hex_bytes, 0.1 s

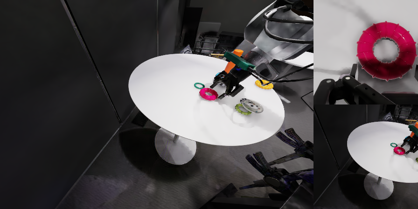R 322 346 417, -51 86 -5, -9 1 100, 88. Camera 364, 1 73 69, 100 -1 0

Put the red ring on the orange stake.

8037FA81B800800800009
